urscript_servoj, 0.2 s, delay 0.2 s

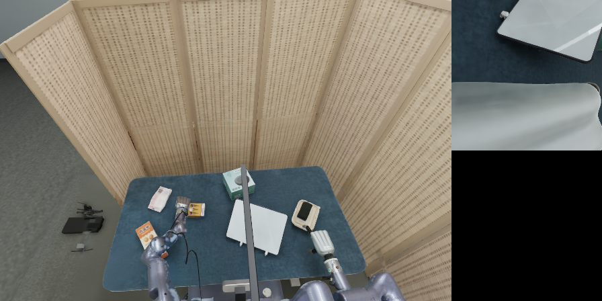R joints 6 -74 0 -87 -90 86 -11, 321 -358 158, 34 55 -76, 87 12 48, 100, tips -31 73 135, -39 161 137, -45 75 100, -54 73 77, -71 74 70. L joints -62 -100 -13 -39 17 26 52, 568 293 27, 1 -7 -100, 100 -1 1, 80, tips -1 83 131, 11 151 149, 22 79 88, 35 79 70, 53 83 64. Camera -86 28 1276, 68 1 -74, -2 -100 -3
servoj([0.1068, -1.2899, 0.0019, -1.5262, -1.5683, 1.5000, -0.1865]) # right
rq_move(0) # right
set_thumb([-0.031, 0.073, 0.135]) # right
set_index([-0.039, 0.161, 0.137]) # right
set_middle([-0.045, 0.075, 0.100]) # right
set_ring([-0.054, 0.073, 0.077]) # right
set_little([-0.071, 0.074, 0.070]) # right
servoj([-1.0840, -1.7461, -0.2237, -0.6776, 0.2924, 0.4568, 0.9045]) # left
rq_move(47) # left
set_thumb([-0.001, 0.083, 0.131]) # left
set_index([0.011, 0.151, 0.149]) # left
set_middle([0.022, 0.079, 0.088]) # left
set_ring([0.035, 0.079, 0.070]) # left
set_little([0.053, 0.083, 0.064]) # left

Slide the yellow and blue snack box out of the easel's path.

servoj([-1.0839, -1.7193, -0.2160, -0.7407, 0.2623, 0.4938, 0.9300]) # left
rq_move(68) # left
